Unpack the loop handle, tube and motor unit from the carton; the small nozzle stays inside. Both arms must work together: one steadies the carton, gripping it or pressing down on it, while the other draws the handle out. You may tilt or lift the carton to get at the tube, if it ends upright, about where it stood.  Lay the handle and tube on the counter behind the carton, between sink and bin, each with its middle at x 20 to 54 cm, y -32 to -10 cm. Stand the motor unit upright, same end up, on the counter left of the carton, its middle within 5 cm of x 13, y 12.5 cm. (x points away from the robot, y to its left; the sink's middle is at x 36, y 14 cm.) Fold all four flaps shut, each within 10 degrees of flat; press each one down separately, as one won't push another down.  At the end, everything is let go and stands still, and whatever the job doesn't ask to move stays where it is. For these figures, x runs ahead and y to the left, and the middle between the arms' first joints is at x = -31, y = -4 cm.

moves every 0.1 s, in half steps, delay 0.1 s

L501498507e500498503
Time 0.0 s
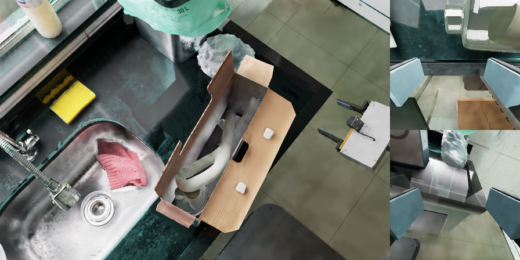C571 R590720334431540560554475580082e693692256 L442717191501600500565499576082e471690161

R499506496 L507494523504496499500e502496511
R499506496 L513482549510494499500e502490524
L520472572513492500500e502484536
L528460592517490498500e502476546
L537450605520490499500e503470553
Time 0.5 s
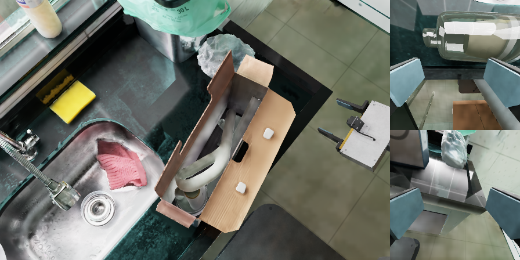C571 R590720334431540560554475580082e693692256 L445711204501600509562493578082e471686167

L548440614521490497500e505464559
L558430616522490495500e508458562
L568420616522490492500e509454563
L578416609522490492500e514450562
L583414600519492492500e517450559
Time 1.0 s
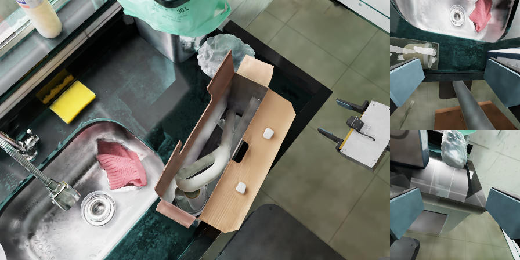C571 R590720334431540560554475580082e693692256 L461693235504596529554473580082e473676182

L587416589518494490500e518448555
L589420576515494490500e519450550
L586428560512496490500e519452544
L576438545509496492500e518458537
L564450535506496492500e516466528
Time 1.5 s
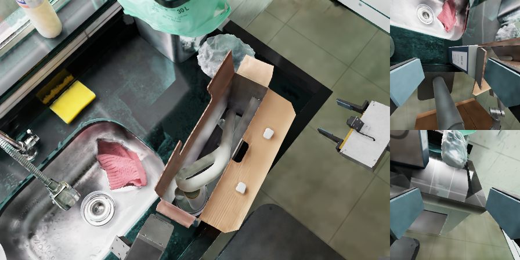C571 R590720334431540560554475580082e693692256 L486670257510589544546456577082e478662196

L546464523505498493500e513474521
L526482512e506486510
L508496503e503496503
hold
hold
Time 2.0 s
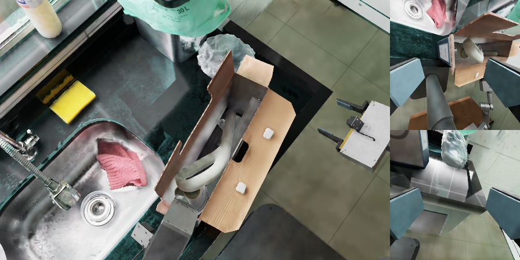C571 R590720334431540560554475580082e693692256 L492665260513588546545453576082e480658199

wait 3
Re503500503
R505502503e508496509
R509508508500496497500e514494517
R515512511500494494500e521490524
R520514514500494494500e529484533
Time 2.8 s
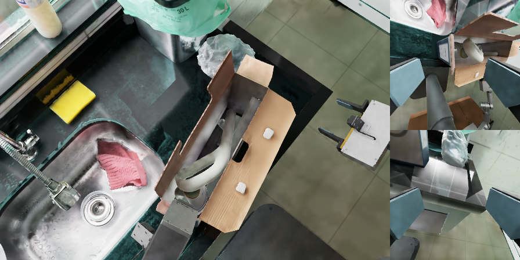C571 R591721335430541559553474581082e696691259 L492665260513588546545453576082e480658199

R526516518500494494500e535480541
R531516524502492493500e539474548
R536516530501490492500e543468556
R540516534501490492500e545460564
R542512540501490489500e544454573
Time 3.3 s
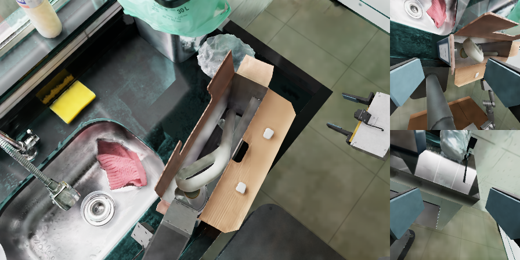C571 R598725341428545553545471585082e705684271 L492665260513588546545453576082e480658199

R546510547501488486500e541446578
R546502553502488487500e539438582
R546494560501488489500e535428586
R543486566500488487500e527422590
R538476572501488486500e518414595
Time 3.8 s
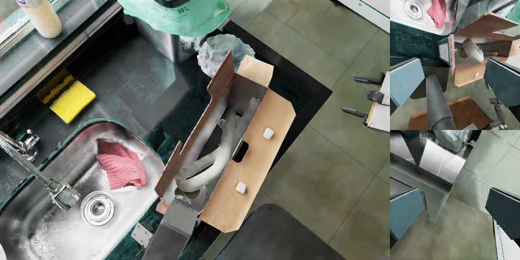C571 R611725356428553545531467589082e715666294 L492665260513588546545453576082e480658199

R530466575501488486500e508406596
R522456578501488486500e497400595
R511444577501488486500e486394594
R497434576501486486500e472388590
R482424574500486487500e459386588
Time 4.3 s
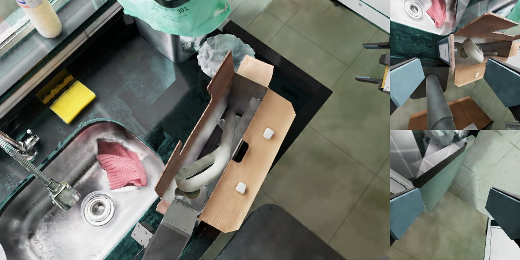C571 R615713376430562537518465592082e713640318 L492665260513588546545453576082e480658199

R464416565501486489500e446384581
R448412556501486489500e433386573
R430408544498486489500e420390566
R414406532499484490500e409392557
R398410514498482491500e397400546
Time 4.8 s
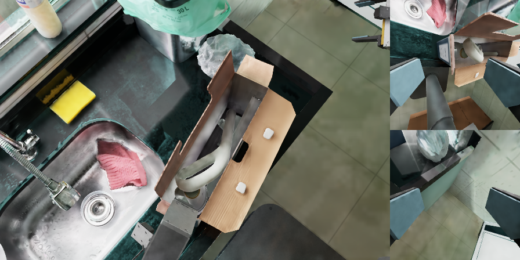C571 R602692389432568528505466594082e698613335 L492665260513588546545453576082e480658199

R385404498498482491500e390402534
R373414478495482491500e382410525
R366422457495482491500e375418515
R363430438493480492500e374426503
R362438419492480491500e373436493
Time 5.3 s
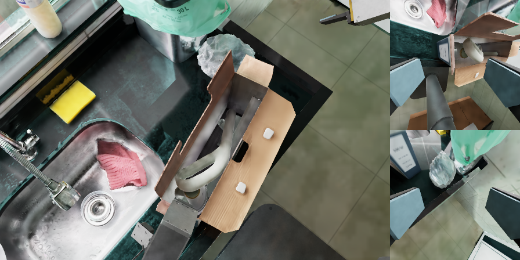C571 R571669383434574513487471595082e668590342 L492665260513588546545453576082e480658199

R366450402491480489500e374446485
R371460387491478489500e376454475
R379470374491480489500e380462468
R388478364488480489500e387470460
R402486358488480489500e393478455
